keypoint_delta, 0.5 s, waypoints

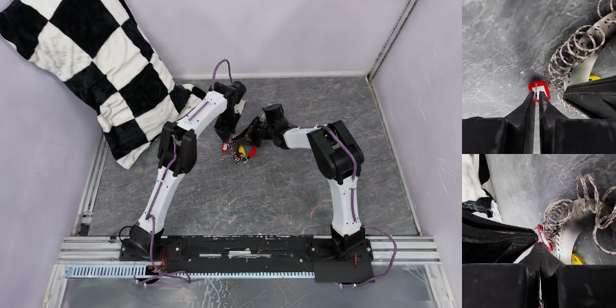R -7 923 575, -76 53 37, 47 85 -25, 0. L -49 925 575, 3 100 8, 93 0 -37, 3. Camera 956, -3 88 48, 100 3 0

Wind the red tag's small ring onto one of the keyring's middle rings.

R501504499501501500501501500 L499499499496501499504501496
